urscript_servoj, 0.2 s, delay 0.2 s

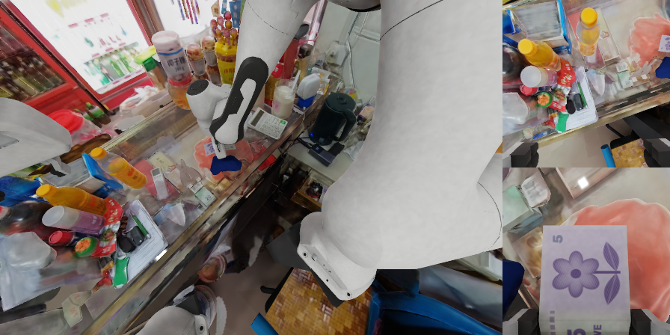R joints -19 48 27 -121 -58 153 23, 502 -115 17, -1 -6 -100, 97 -23 0, 62. L joints 0 -38 0 -160 0 121 45, 325 236 361, -2 -1 -100, 1 -100 1, 78. Camera 59 -20 600, 42 -24 -88, -50 -87 0
servoj([-0.3284, 0.8338, 0.4676, -2.1153, -1.0156, 2.6629, 0.4075]) # right
rq_move(51) # right
servoj([0.0006, -0.6653, 0.0050, -2.7860, -0.0041, 2.1039, 0.7781]) # left
rq_move(0) # left

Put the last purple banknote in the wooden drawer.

servoj([-0.4685, 0.6463, 0.6325, -2.2296, -0.8707, 2.5667, 0.2897]) # right
rq_move(57) # right
